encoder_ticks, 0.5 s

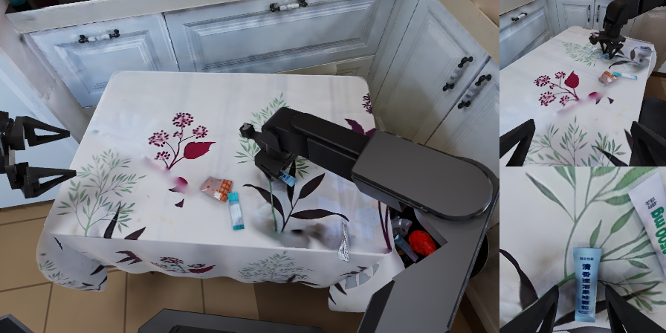R joints -112 21 117 -82 -113 4 75, 606 -75 17, -1 2 -100, 85 -53 -1, 49. L joints 48 -66 -7 96 111 -34 -79, 502 333 195, 46 -79 -42, -87 -50 0, 99. Torso joints 300. Base. Camera 208 -78 677, 52 9 -85, 11 -99 -4
779,2283,3375,1115,762,2096,2900,49,2590,1295,1967,3136,3316,1664,1146,99,300,0,0,2048

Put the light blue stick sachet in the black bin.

783,2282,3380,1111,771,2090,2893,44,2590,1295,1967,3136,3316,1664,1146,99,300,0,0,2048
